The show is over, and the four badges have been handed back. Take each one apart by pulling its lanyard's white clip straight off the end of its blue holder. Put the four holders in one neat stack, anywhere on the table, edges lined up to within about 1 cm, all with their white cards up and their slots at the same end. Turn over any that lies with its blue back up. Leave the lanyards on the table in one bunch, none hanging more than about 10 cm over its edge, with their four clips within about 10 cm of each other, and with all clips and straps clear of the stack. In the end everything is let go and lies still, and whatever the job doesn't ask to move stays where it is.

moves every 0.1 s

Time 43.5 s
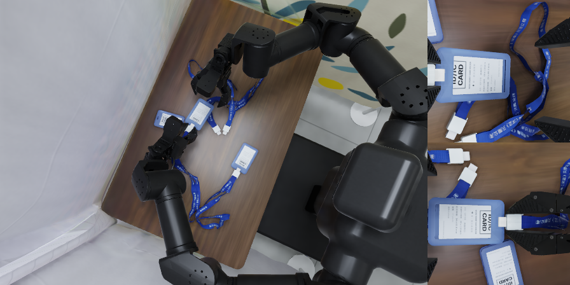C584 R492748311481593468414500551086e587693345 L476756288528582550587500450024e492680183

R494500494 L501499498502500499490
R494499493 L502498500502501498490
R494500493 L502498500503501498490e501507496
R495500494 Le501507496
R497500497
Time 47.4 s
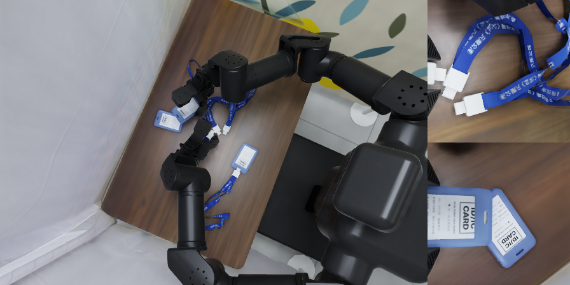C584 R475763310473594481441499581067e572702328 L495771284526588539583500444034e494686181

R487501504500511499490 L500500500
R487501502500510500490 L496486498
R488501503500509500490 L492472496
R492501501500506499490 L491474498
R492501501500507499490 L484482494499501501500
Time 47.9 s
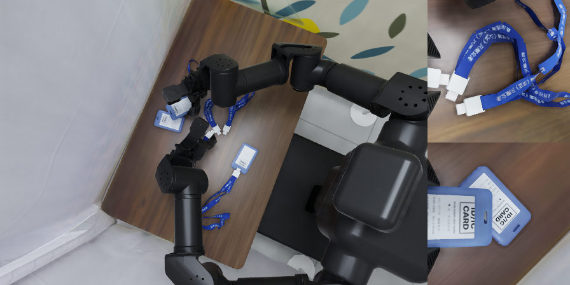C584 R470764311471595486455499589067e566702321 L492763283526588539583500444036e492682179

R490500503500509500490 L477486487
R492500500500506500490 L475488489
R493501501500506499490 L475492488499500502500
R492501502500507499490 L472492486498501502500
R491500501500507500490 L470492486
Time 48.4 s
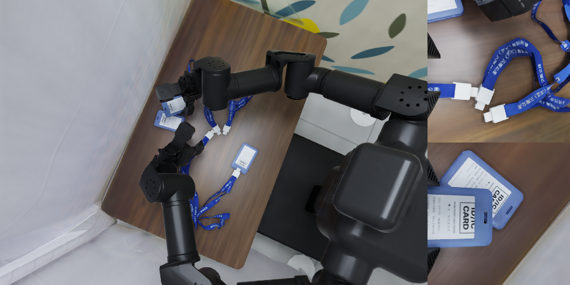C584 R466765313470595490465499594067e561702315 L481758277526589537582500442036e492678177

R491501501500507500490 L469493486498500501505
R492501501500507499490 L470494485498500501505
R493501501500507499490 L472493488498500502500e500501501
R495500501500504500490 L483496492
Re498495503 L488497496
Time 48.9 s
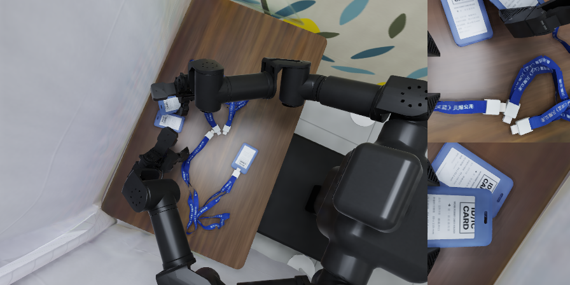C584 R463765313470595494476499597067e557700309 L467754271524591534581500442040e491677178

Re499495505 L487498494
R500499503 L486497493
L489497495
L491497496499500501500
L492498497
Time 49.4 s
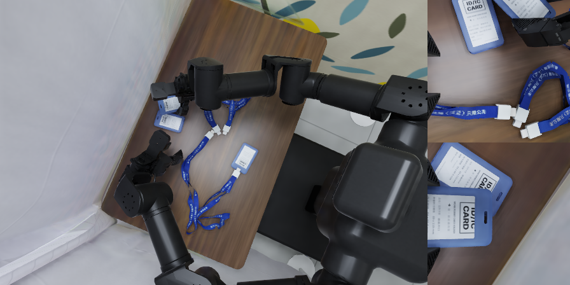C584 R462765313470595494476498597067e557699311 L462752268523591533582500442040e491676178

L493498497
L493499496
Re499495505 L493499496
Re499494506 L495499497
R499498505 L497500499
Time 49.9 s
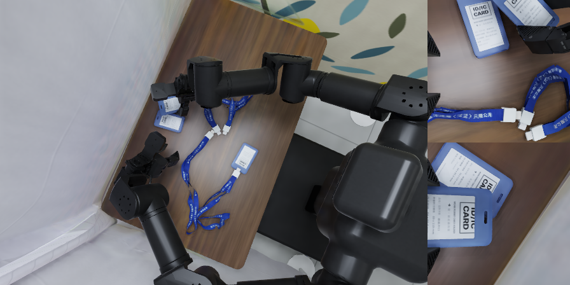C584 R463765313470595494476499597067e557698312 L459752267523591533582500442040e491676179

hold
hold
hold
hold
hold
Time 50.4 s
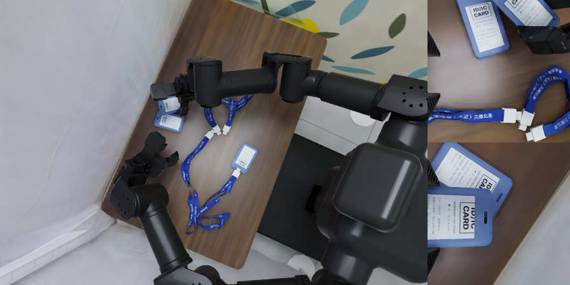C584 R463765313470595494476499597067e557698312 L458752267523592533582500442040e491676179

hold
hold
hold
R498502490500509500490
R495504481500517501490
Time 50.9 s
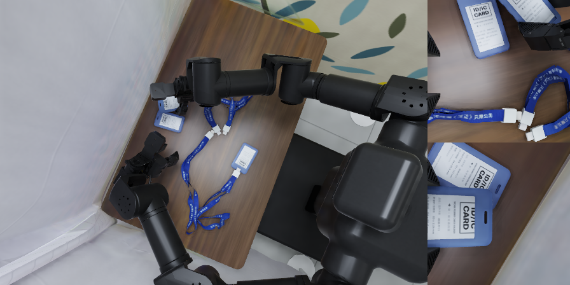C584 R462766313469595498484497599067e556698310 L458752267523592533582500442040e491676179

R494506468498519502490
R494505473499522502490
R494507465497524502490
R494507467498526501490
R498513473499524500490
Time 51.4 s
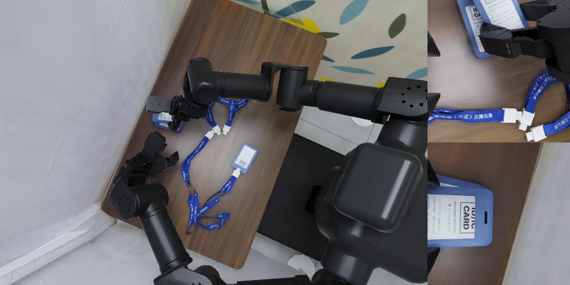C584 R457767301465593508515498599067e554699305 L458752267523592533582500442040e491676179

R502520479500520499490
R504523489500508498490
R503519497
R501508500500499500517
R500501499500500500517
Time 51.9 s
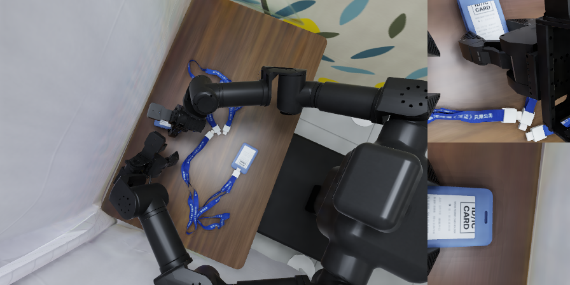C584 R458775297467594512527498596071e555700304 L458752267523592533582500442040e491676179

R500499499500500500514e499495507
R500498498500500500507e499494509
R503481505502497500500
R505465501501495500500
R507467499500490502500
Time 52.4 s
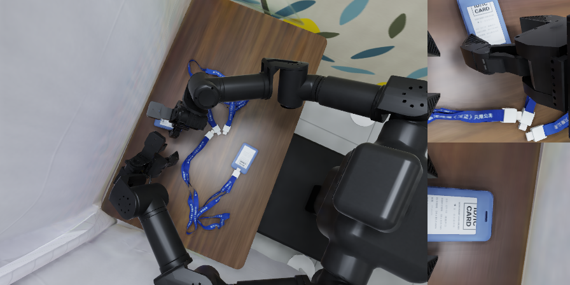C584 R460767297467594510521497598082e556698309 L458752267523592533582500442040e491676179

R513479497499486501500
R521490499499484500500
R523494498499482501500e516495533
R524497498500481501500e516491536
R525497502502481501500
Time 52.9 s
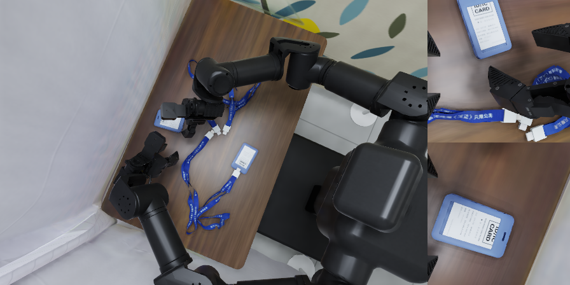C584 R470762295465593497490500600082e563696323 L458752267523592533582500442040e491676179

R526496497501481500500
R528496495501481500500
R530496492501481501500e518487528
R533497490501481501500e519484529
R534499490501483501500
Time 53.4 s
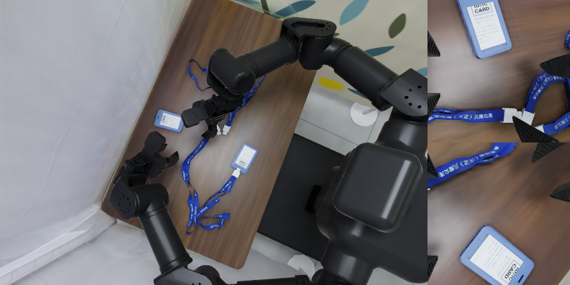C584 R485760291467593485458499591082e571692335 L458752267523592533582500442040e491676179

R533500487501484500500
R524501490500489500500
R524501489500490500500e511488514
R530501486500488500500e512486516
R529500487501488500500
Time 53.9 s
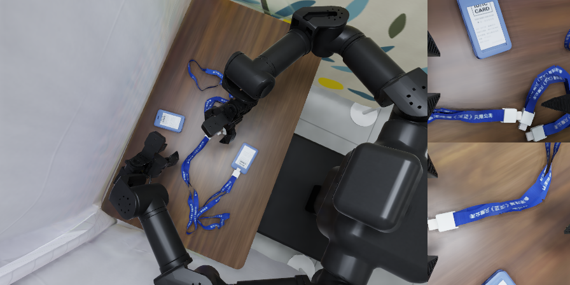C584 R498761285471593479441500581082e578688342 L458752267523592533582500442040e491676179

R528500486501489501500
R531501483500489501500
R533503481500489500500
R533503481500489499500e508492508
R534502481499488500500e508491508
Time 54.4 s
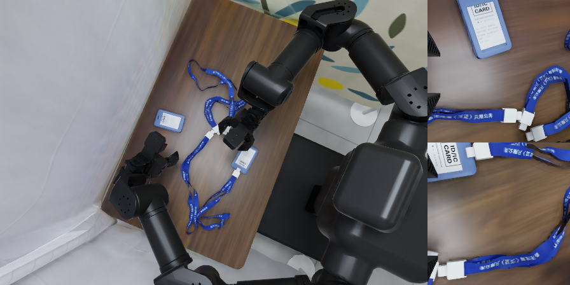C584 R515761275475593473425499566082e583686346 L458752267523592533582500442040e491676179

R531501484500489500500
R521501489500493500500
R517501490500494500500
R517501491500495500500
R517501490500495500500
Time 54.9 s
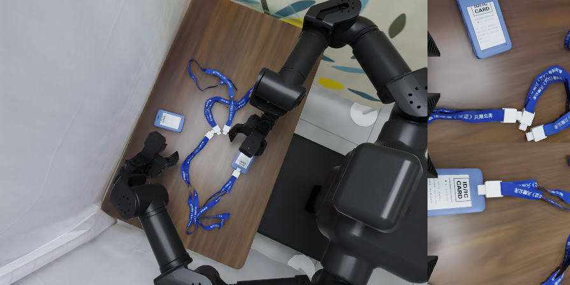C584 R524761269478593470418499557082e586685348 L458752267523592533582500442040e491676179

R514501493500495500500e500494502
R512501494500496500500e500493502
R508501496501497500500
R508501496
R508500495500497500500
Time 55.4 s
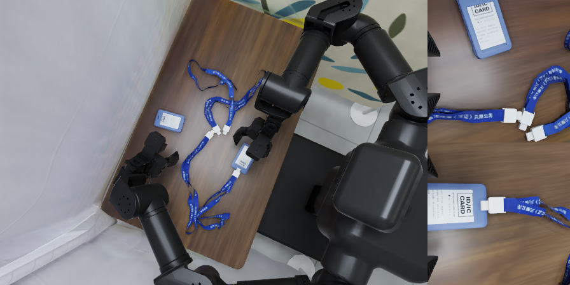C584 R529762267479593469415499553082e586684348 L458752267523592533582500442040e491676179

R509500495500497500500
R508500496500497500500
R506501497
R503501499
Re499496501
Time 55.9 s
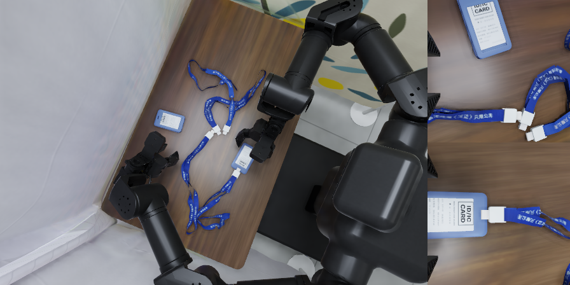C584 R531762266480593469413499550082e587684348 L458752267523592533582500442040e491676179

hold
hold
hold
hold
R499514497
R497529494
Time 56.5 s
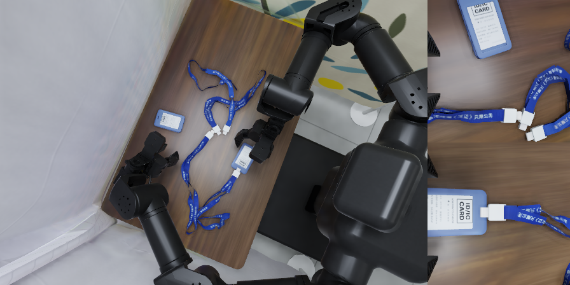C584 R530765266479593469413497550082e586684348 L458752267523592533582500442040e491676179

R502524494
R503520495
R498521495
R502519496
R502512498
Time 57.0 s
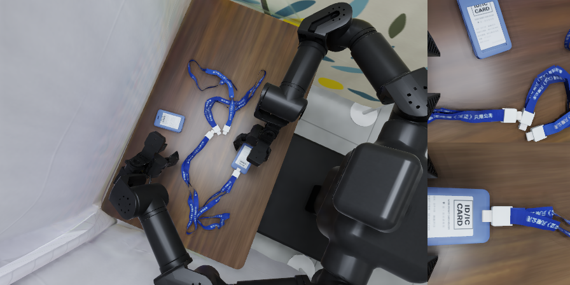C584 R530775264480593469413498550082e586689346 L458752267523592533582500442040e491676179

R501508499
R501508499
R501505499499499499475
R500502499500499499475
R499500500500500500481
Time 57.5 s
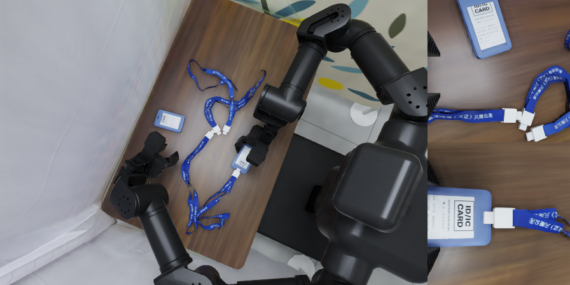C584 R530777263481593468413499549066e586690346 L458752267523592533582500442040e491676179

R500501500500500500492
R500502500500500500492
R500502501500500500492
R499490503 L513497506501501499500
R499478505 L525495512
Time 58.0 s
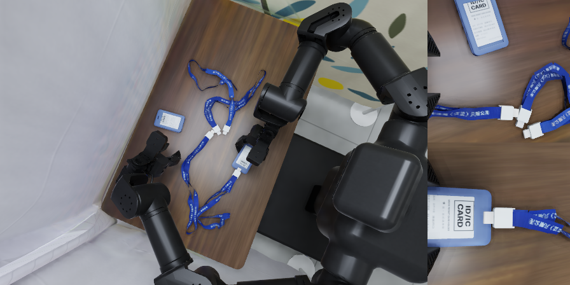C584 R531775264482593468413500549066e586689346 L462752268524591533581500442040e491676178

R492473511500502501490 L530493516502501498500
R488476517e506489507 L530491516503502498500
R486481525501502501490 L528492514503501499500
R483484529500503501490 L528493514503501498500
R488490521 L518495509
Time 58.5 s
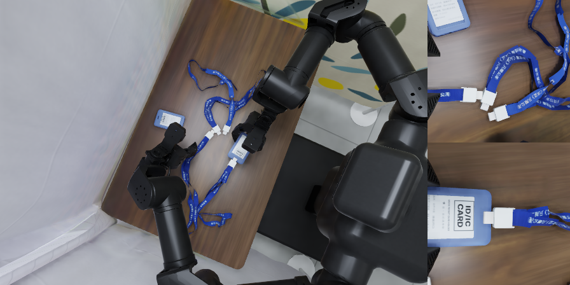C584 R526766274481593469415500552066e590682350 L476748275528589536580500440040e491676176

R486493524501503501490 L515496507502500499500
R486493527500503500490 L519496509
R483494532500504501490 L521496510502501499500
R484494532500504501490 L520495510e501507500
R485495532501504500490 L520495510502501498500
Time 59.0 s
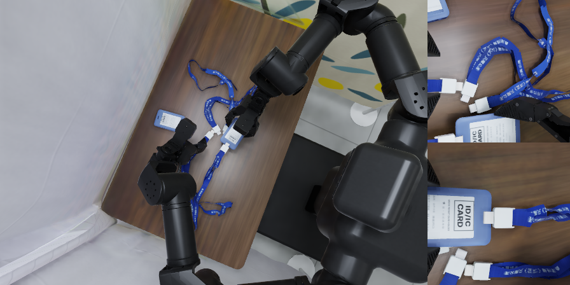C584 R519763288479593470417500556066e595678353 L485746280529588539580500440040e491677176

R484495531501504500490 L521495510502501498500
R489496519 L512497506
R492497516 L510497505501500499500
R492497515500501500490 L510497505
R492497516e505501501 L510498505501500499500
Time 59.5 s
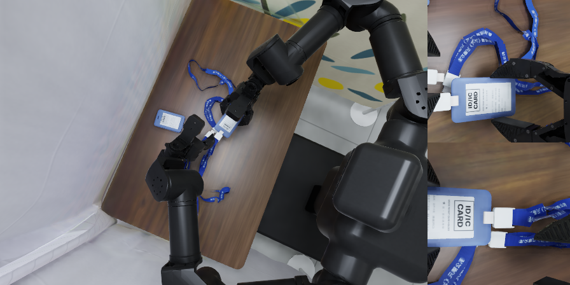C584 R515761297478593471419499559066e597675354 L491745282531586540580500439040e492678177

R493497512500502501490e505502501 L508498505
R495499509 L506499503
R496499508 L506498503
R496498508 L505498502501500500500
R496498508 L505498503
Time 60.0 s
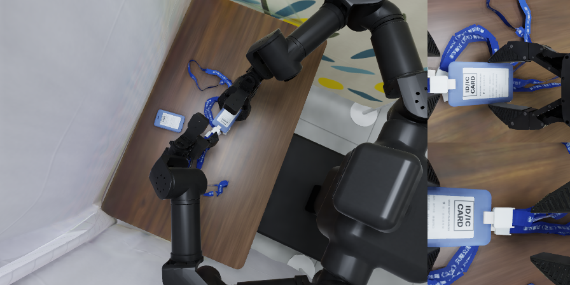C584 R512760302477593471420499560066e598675355 L494744284531586541579500439040e492678177

R495498508500501500490 L504499502
R496499506 L504499502
R497499503 L503499501
hold
hold
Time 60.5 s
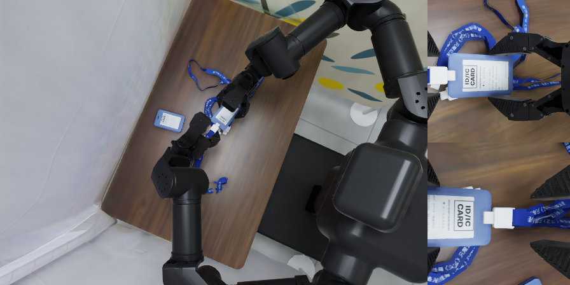C584 R511760304477593471421499561066e598675355 L495744285531586541579500439040e492679177

hold
L504513505502500499500
L508526509
L509529507501500499500
L507522506
L504516505
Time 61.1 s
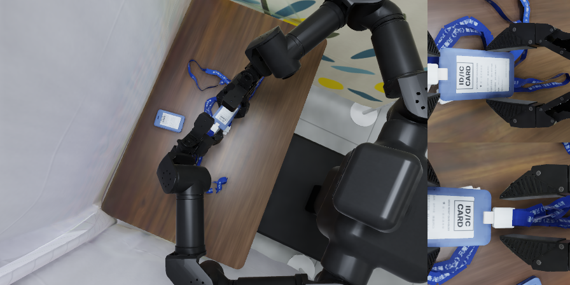C584 R511760304477593471421499561066e598675355 L499754288532584543579501439040e493684179

L504514505
L501508502500500500460
L500503500500500500460
L499500500500500500471
L499500500500501500476
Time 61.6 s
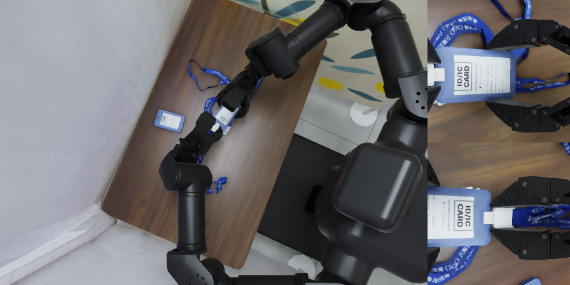C584 R511760304477593471420499561066e598675355 L499757289532584543579501439025e493686180

L499500500500501500476
L500500500500500500476
R501500502 L497500496
R502500504 L494500492
R503500505 L492500489
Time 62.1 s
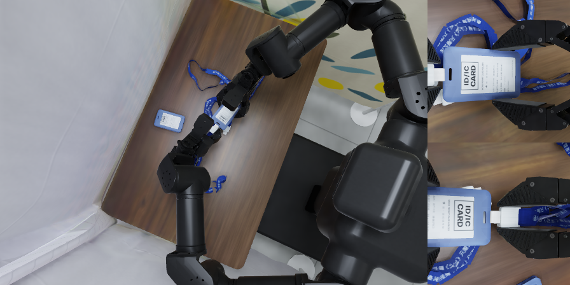C584 R511760305477593471421499561066e598675355 L498757287533584543579501439025e493686179

R504500505 L492500489
R496500502500503500490 L506509488498499502490
R487501502500506499490 L519518486495498503490
R483501501500506499490 L528520486494499503490
R479501502500508499490 L520522490496499502490e504514497
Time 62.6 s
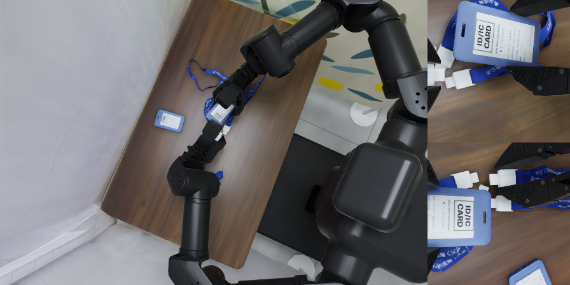C584 R506760307475593474426499567066e595676353 L503764281527588539581501441025e494687176

R476501503500509499490 L513526493497500501490e506518499
R474501502500509499490 L507523496
R474501502500510499490 L503515499
R474501502500510499490 L500507500501500500514
R474501502500509499490 L500503500500500500513
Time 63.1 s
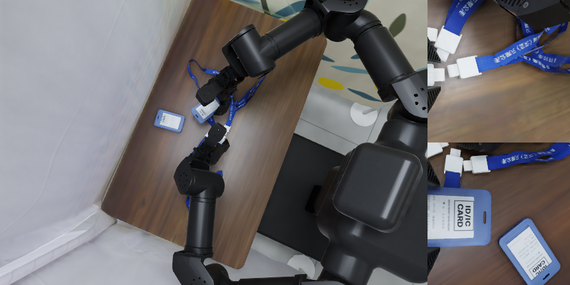C584 R493760309472594479439499579066e583679348 L506772280527589537581500441029e495692176

R474501502500509499490 L499499500500500500510
R475502502500510499490 L499498500
R475502501500510499490 L497485499498502501500
R475502501500509498490 L494472498497504502500
R474501501500509499490 L485470499498505503510
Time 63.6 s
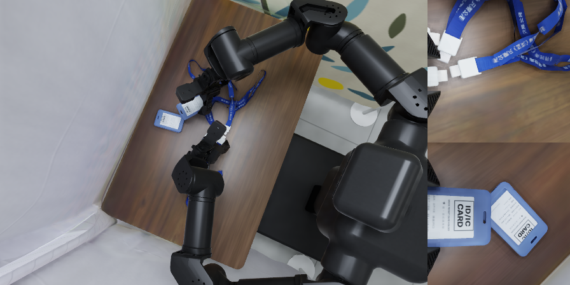C584 R479761311471594486454499589066e572681340 L504765279527590534579500438037e494688176

R473500502500510499490 L479477496497504503510
R475501501500510499490 L471485493498502503517
R476501499500510499490 L466488492499502502513
R487500498500506499490 L476495493499500501508
R489501496500507500490 L476495494499500501513
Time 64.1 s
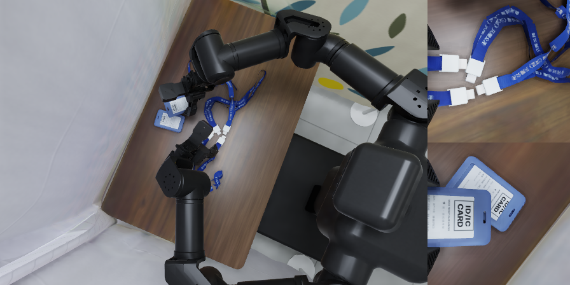C584 R468762313469595492469498595066e562682330 L492758276525592530576500435056e492681176

R485502496500511500490 L471493492499502501511
R490503493498507500490e490497489 L476494494499500501508
R492503490498508500490e492498490 L477494494499500501514
R489503496501512500490 L471493492499502501512
R492502491499508500490 L475494494499501501509
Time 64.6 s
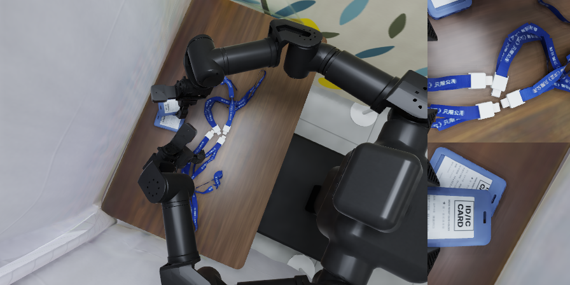C584 R462762310468595497486498599066e557683324 L479755272525593528575500434074e492679177

R494503487499509501490 L476495494499500501514
R493504486500514502490 L472493492499502501511e500501505
R496505483498509501490 L477494493499500501508e500502503
R498506484498509500490 L480495496500500500514
R497504488499512501490e500509493 L479495494499502501511
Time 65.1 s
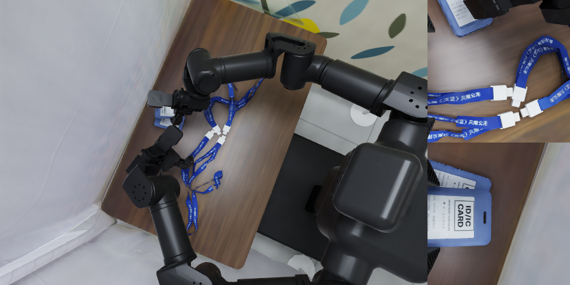C584 R459763305465594505506497600066e555688318 L468752269524594526573500432091e492679180

R498505481498510501490e501509494 L476494493499500501508
R500504492500505501490 L486496497
R499503490499503501490 L489498497500500501511
R499502492499505501490 L489497496500501501511
R499502490499505500490 L488496496499501500509
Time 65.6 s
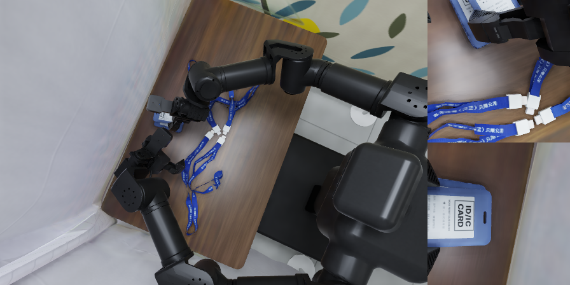C584 R459765301465593509518498598066e556692316 L460751267524594525573500431105e492678182

R499502491499504500490 L490497498
R499502492499504501490 L491497498
R500502494500504501490 L492498497
R500502492499503500490e499499500 L492498497
R499501492499502500490e499497500 L492497498
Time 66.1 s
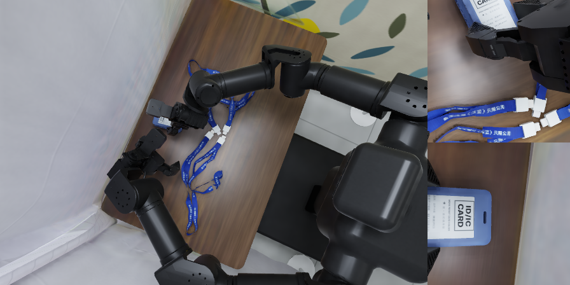C584 R458765297464593510525499597066e556693314 L457750266524594524573499431108e492677185

L494497499500500501500
L497498500
hold
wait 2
R500511499500501500490
R499521499
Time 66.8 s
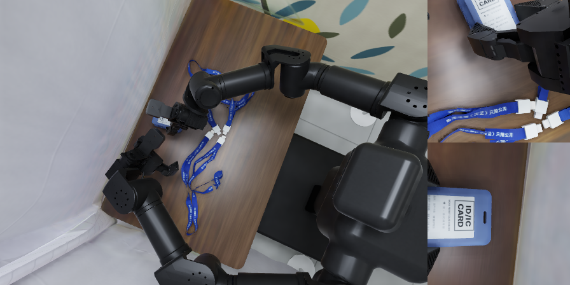C584 R457768297464593511527499596066e555694314 L456749266523594524572500431108e492677185

R502521498
R502515498
R500507499500500500517
R501503499500500500517
R500499499500500501514
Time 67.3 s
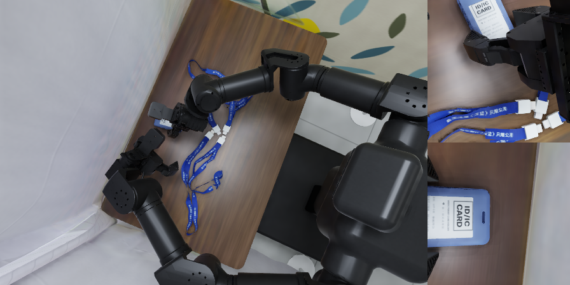C584 R458773297464593511527499596078e556695313 L456749266523594524572500431108e492677185

R500498499500500500506
R503478504500498500505e501489513
R505458509500496500500e503483522
R509453524501491501514
R516459530500487501512
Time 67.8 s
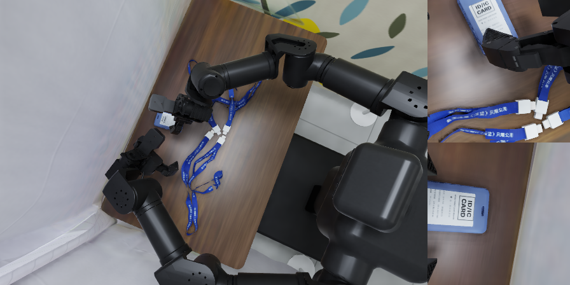C584 R462759302464593507517499599090e558689321 L455749266523594524573500431108e492677185

R520463538501485501521
R521463539501484501516
R512477526501491501510
R502490510
R500500497
